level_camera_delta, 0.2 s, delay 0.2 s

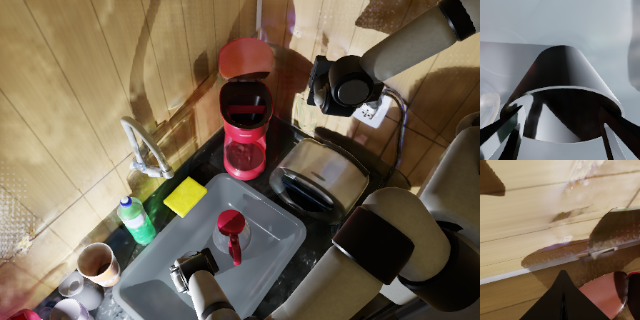R 184 545 615, 7 25 97, -10 96 -24, 0. L -128 993 304, -18 93 31, -87 0 -49, 65. Camera 1064, 0 83 55, 100 0 0

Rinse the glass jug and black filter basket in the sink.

R500500500500500500500 L499500502501500501520
